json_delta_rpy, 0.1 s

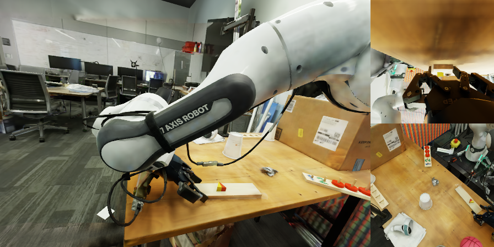R 427 342 12, -12 -80 -59, 99 -14 -2, 66. Camera 91 535 330, 91 -30 -29, -28 -95 13

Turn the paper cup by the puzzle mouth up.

{"arm": {"grip": 0.83}}
